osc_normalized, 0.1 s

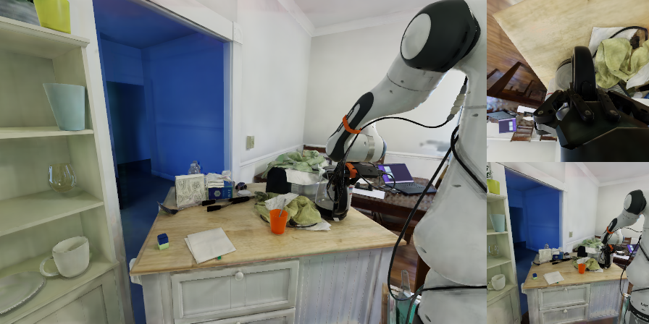R 294 -509 166, 19 -34 -92, 88 48 0, 40. Camera 155 465 479, 55 -81 -22, -82 -57 2

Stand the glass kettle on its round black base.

[0.000, 0.000, 0.000, 0.000, 0.000, 0.000, 1.00]
